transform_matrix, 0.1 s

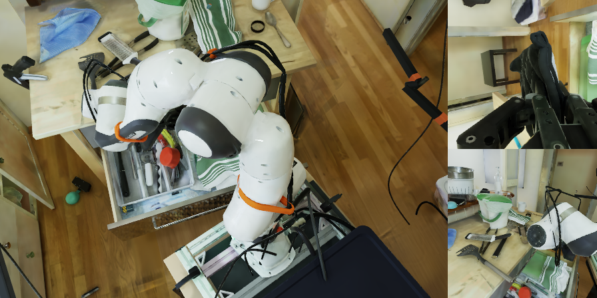R 353 -10 87, -37 -80 -47, 17 43 -88, 18. Camera -179 247 1040, 37 -25 -89, -55 -83 0
matrix: -0.912 0.175 -0.371 0.353 0.410 0.432 -0.803 -0.010 0.020 -0.885 -0.465 0.087; gripper: 0.018

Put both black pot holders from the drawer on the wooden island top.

matrix: -0.926 0.175 -0.334 0.388 0.377 0.399 -0.836 -0.082 -0.013 -0.900 -0.435 0.117; gripper: 0.000
